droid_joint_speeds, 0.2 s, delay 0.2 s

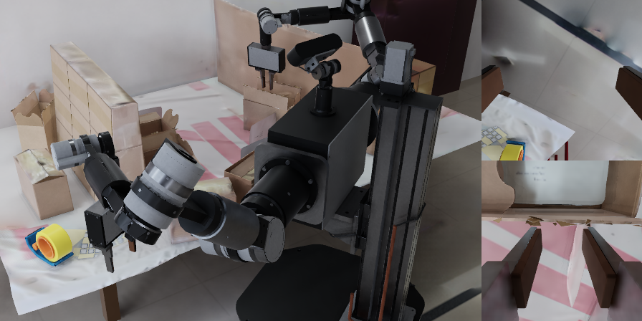R joints 36 40 -31 -94 -73 -92 -50, 539 -629 230, -1 -11 -99, -100 6 0, 27. L joints 103 -43 61 111 -133 -85 -35, 334 542 294, 0 0 -100, 0 100 0, 74. Torso joints 237. Base. Head -22 47. Camera -428 1373 1191, 41 -76 -51, -88 -48 0

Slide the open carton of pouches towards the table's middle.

[0.30, -0.58, -0.12, -0.42, 0.00, -0.06, -0.04, 0.63, 0.00, 0.00, 0.00, 0.00, 0.00, 0.00, 0.00, 0.00, 0.000, 0.000, 0.000, -0.01, 0.00, 0.00]
